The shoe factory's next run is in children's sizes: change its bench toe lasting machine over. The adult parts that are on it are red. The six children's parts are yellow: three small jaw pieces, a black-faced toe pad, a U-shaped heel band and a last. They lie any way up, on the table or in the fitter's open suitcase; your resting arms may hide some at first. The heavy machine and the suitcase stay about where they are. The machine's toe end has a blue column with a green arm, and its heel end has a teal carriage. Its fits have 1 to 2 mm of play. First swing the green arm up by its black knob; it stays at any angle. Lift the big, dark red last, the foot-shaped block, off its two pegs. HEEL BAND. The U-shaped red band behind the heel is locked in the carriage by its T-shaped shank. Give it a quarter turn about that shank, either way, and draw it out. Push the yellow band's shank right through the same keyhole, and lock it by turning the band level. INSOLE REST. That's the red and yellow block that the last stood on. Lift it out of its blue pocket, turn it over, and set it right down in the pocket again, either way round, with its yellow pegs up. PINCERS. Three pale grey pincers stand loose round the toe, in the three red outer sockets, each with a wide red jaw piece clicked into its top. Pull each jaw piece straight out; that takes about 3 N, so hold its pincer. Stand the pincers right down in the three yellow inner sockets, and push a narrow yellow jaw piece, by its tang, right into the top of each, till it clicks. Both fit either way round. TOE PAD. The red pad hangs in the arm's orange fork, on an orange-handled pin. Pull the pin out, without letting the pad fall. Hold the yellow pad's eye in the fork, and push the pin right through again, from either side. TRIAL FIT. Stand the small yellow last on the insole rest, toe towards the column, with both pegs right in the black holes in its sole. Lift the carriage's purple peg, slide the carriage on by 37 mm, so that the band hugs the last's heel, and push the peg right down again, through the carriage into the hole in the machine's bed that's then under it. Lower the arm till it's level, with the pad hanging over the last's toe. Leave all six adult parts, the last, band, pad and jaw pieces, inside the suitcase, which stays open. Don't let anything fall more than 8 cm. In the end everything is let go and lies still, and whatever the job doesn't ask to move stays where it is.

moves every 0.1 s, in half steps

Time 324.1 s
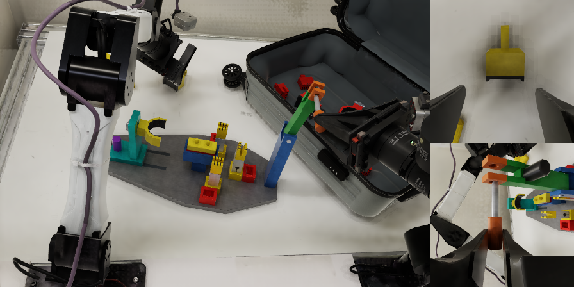C549 R556606358451522585534594495016 L492666447538575554582500442080

L514504500
L510502501
L510502499
L510504499
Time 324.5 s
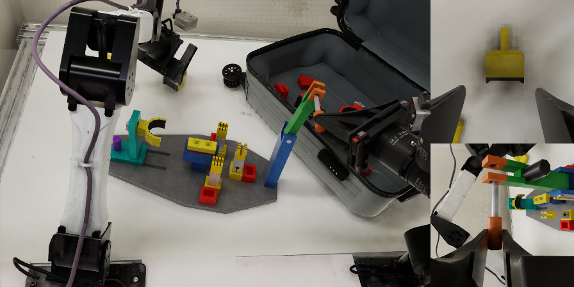C549 R556606358451522585534594495016 L492665447538575554582500442080

L510504497
L507508495
L503512492
L499512492
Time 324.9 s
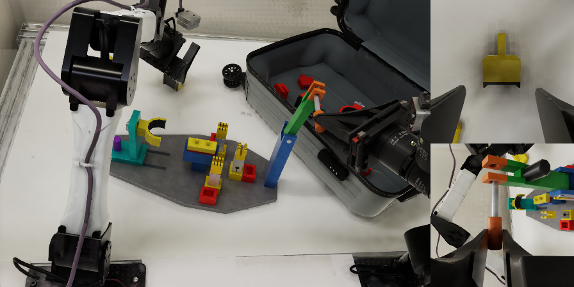C549 R556606358451522585534594495016 L493665448538575554582500442080

L497510492
L497504494
hold
hold
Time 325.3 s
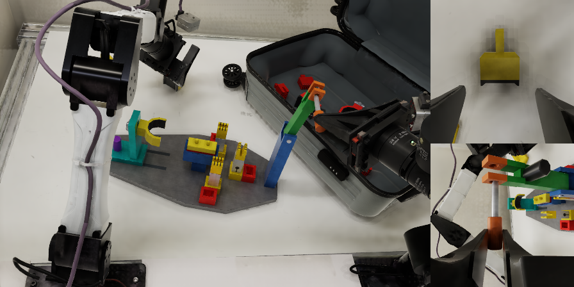C549 R556606358451522585534594495016 L493666447538576553582499442080

hold
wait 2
L499506494494500501500
L502514488486500502500
L505516493486500502500
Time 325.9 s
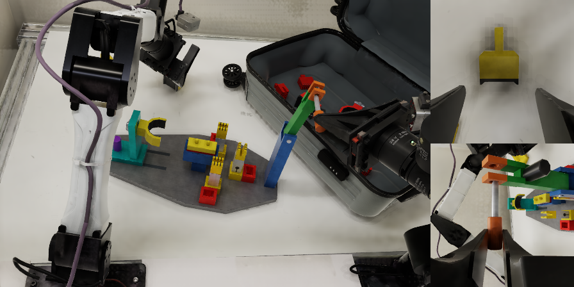C549 R556606358451522585534594495016 L493666447538577551582498442080

L506520501488500504500
L512524515496500503493
L520526530504500499493
L522526527504502499489
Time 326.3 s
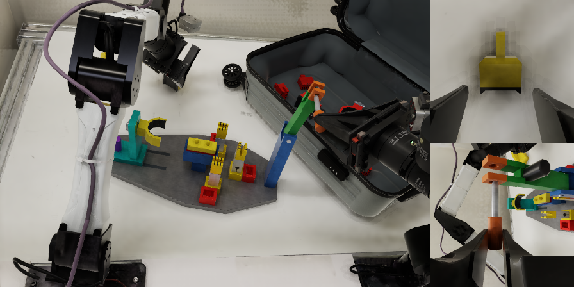C549 R556606358451522585534594495016 L494670449537579549582497443073

L522524527506502499493
L513512522506500499495
L509502519506500499500
L504494516508500499500
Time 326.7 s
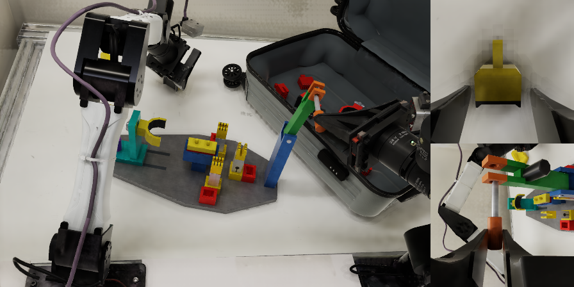C549 R556606358451522585534594495016 L496673450537579548582497442068

L504494516508500499500
L504496512
L503498510
L503498510
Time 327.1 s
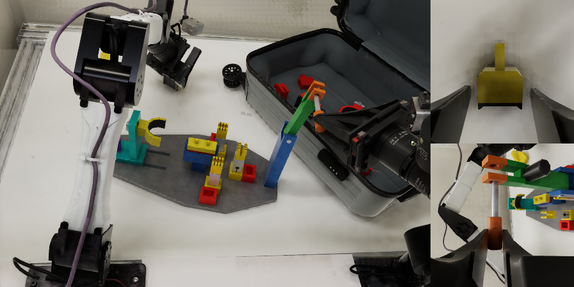C549 R556606358451522585534594495016 L496672451537578550582498442068

L503498508
L503500504502500500460
L502502502500500500460
L502504500500500500460
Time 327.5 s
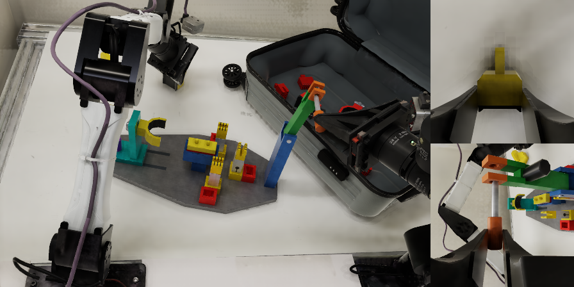C549 R556606358451522585534594495016 L496672452537577551582499442046

L502504498498500500460
L502504498498500500460
L502504498498500500460
L500482484494500501490
L498460470488500502490
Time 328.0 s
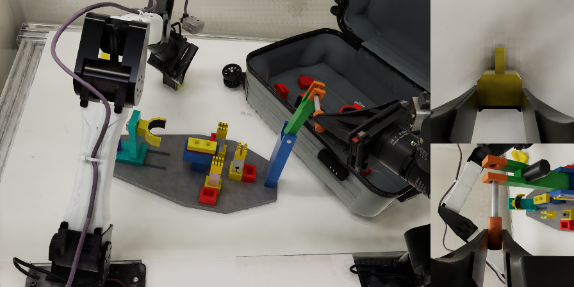C549 R556606358451522585534594495016 L496671452537578551582499443046

L498436468488502502490
L498416466488502502490
L509388464496514499490
L523368459499526494490
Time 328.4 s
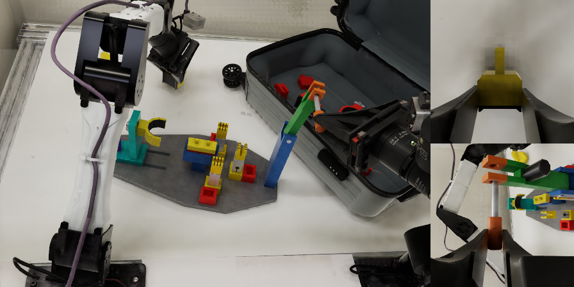C549 R556606358451522585534594495016 L496667449537581545581495442046

L537348431501542492490
L550330407505556489490
L558338371502566486490
L561354347500572484490
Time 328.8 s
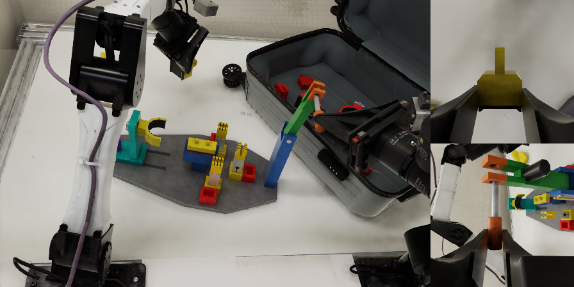C549 R556606358451522585534594495016 L502649439548580536568493427046

L561370335502574482490
L560388327501576480490
L557402321499574476490
L557406323501574474490
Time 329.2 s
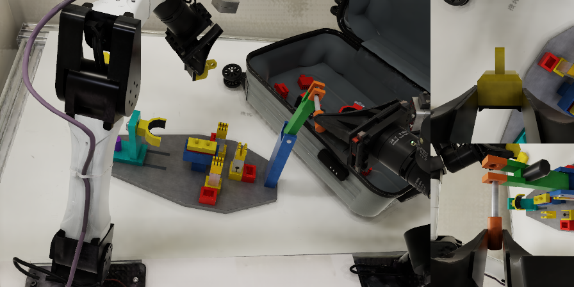C549 R556606358451522585534594495016 L509635421560576523544492411046

L555408319502570469490
L555408317504568467490
L557410317503564465490
L557410321505560465490
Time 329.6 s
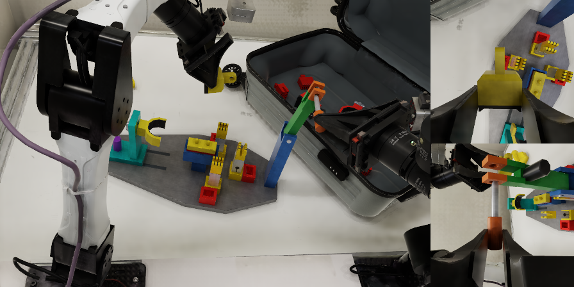C549 R556606358451522585534594495016 L518623397573568503512492401046

L560420341504550467490
L562430357500542472490
L563438399503528479490
L564444433504518487490
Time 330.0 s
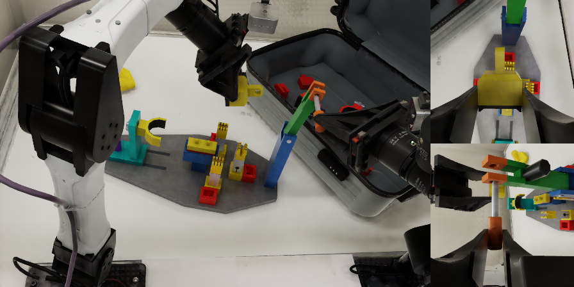C549 R556606358451522585534594495016 L527614380578562492492497400046

L561460458499508492490
L557468476497502494490
L549470488
L544476494
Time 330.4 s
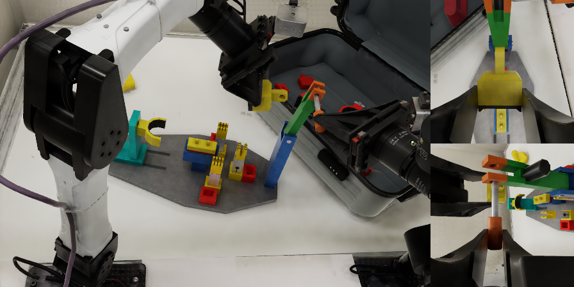C549 R556606358451522585534594495016 L536611376579561489488498401046

L535482493499500496490
L529482492
L517482494
L510482497
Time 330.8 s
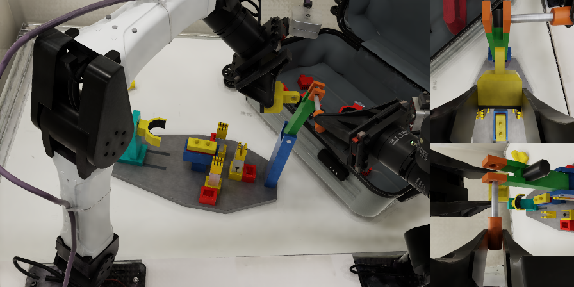C549 R556606358451522585534594495016 L541610375579561488487497401046

L504484497
L502486498
L500488498
L500488498
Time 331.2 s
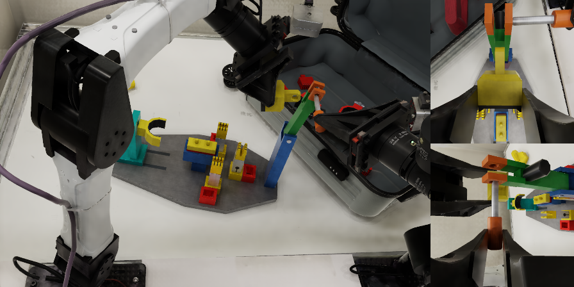C549 R556606358451522585534594495016 L541610375579560489488498401046

L499488496
L499492496
L499494496
L499496494
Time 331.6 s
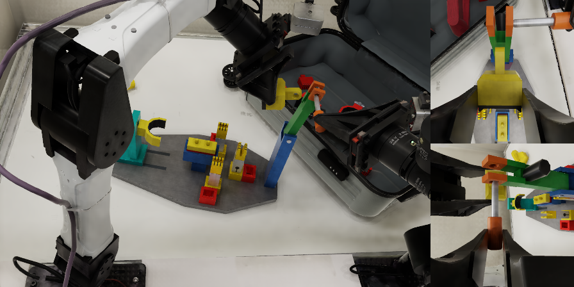C549 R556606358451522585534594495016 L541609376579560490488498401046

L499496494
L499496494
L499498494
L499498494
L499498494
L499498496
L499500496
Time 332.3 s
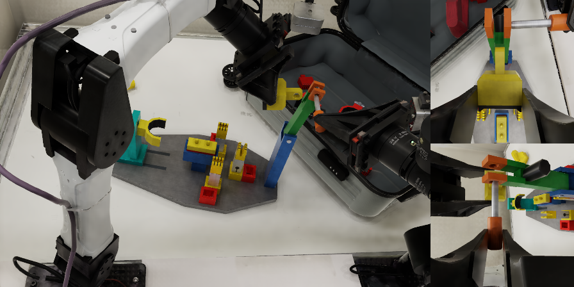C549 R556606358451522585534594495016 L541608375580559489488498401046

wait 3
L504496501
L508492501
L514488502
L521488503
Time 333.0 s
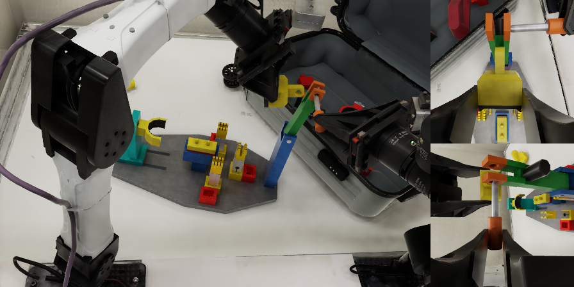C549 R556606358451522585534594495016 L542607375580559489488499401046

L524496501500500500490
L524506501
L517510504
L513510508
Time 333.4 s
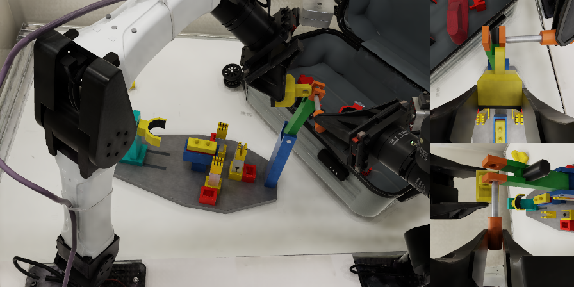C549 R556606358451522585534594495016 L544605374581558488487498401046

L511510511
L511510511
L511510511
L511510511
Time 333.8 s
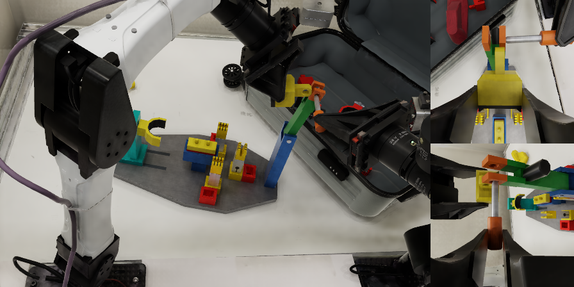C549 R556606358451522585534594495016 L544605374581558488488497401046

L511510511
L509510511
L509508511
L507504509
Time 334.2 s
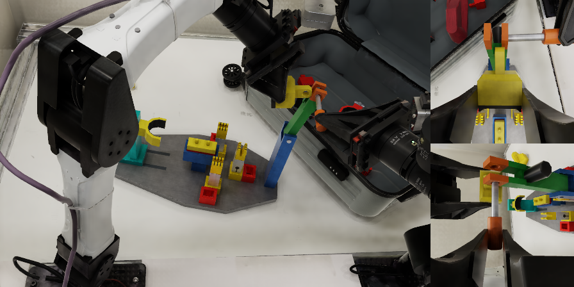C549 R557606358452522585534594495016 L545606374580559489488497401046

R496500499 L507502507
R496500497 L505500505
R496500497 L505498505
R496500497 L504498503
L504498503
L504498503
L504498503
L504498503
L504498503
L504498503
L504498503
L485502492499506496490
L465504480497510496490
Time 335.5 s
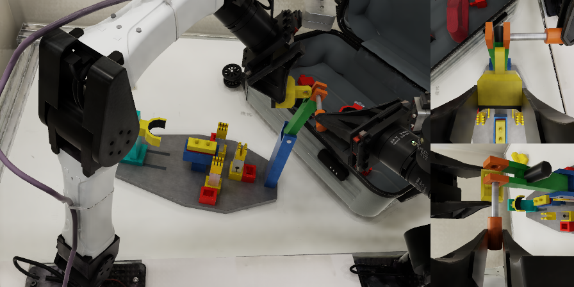C549 R557606358452522585534594495016 L545606375580560489488497401046

L455510478494510499490
L447512477490506501490
L446512475489502511490
L446516473487498522490
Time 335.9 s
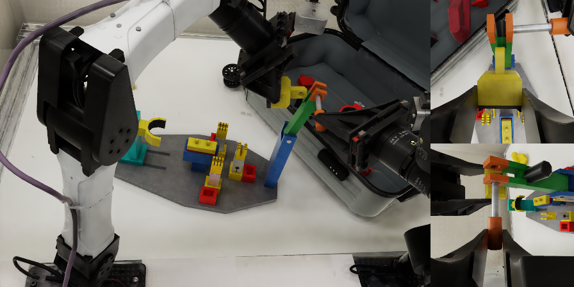C549 R556606358452522585534594495016 L543608376580559488485501401046

L453514468485498524490
L458508469487496522490
L463504477488494516490
L467500480489492511490
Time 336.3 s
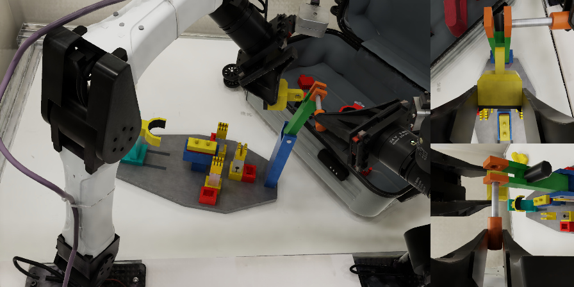C549 R556606358452522585534594495016 L542609376577562488485499401046

L467498482489492511490
L467498482489494509490
L480492488493492507490
L493488493495492505490
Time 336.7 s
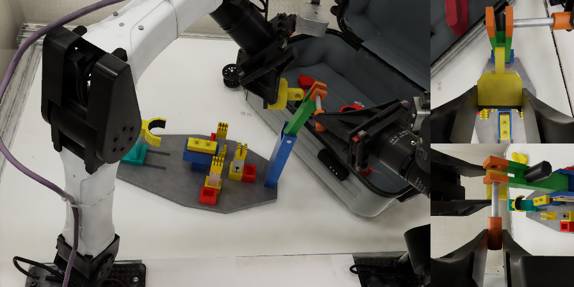C549 R556606358452522585534594495016 L543609376577562488486499401046

L497488492497494504490
L499490490497496504490
L487494490495494507490
L486494488495496505490
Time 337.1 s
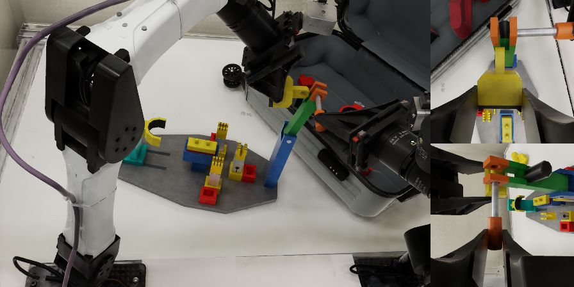C549 R556606358452522585534594495016 L544608376577563490487501401046

L486496488492496503490
L486496488494498503490
L486496488494498503490
L486496488494498503490
L486496488494498503490
L486496488494498503490
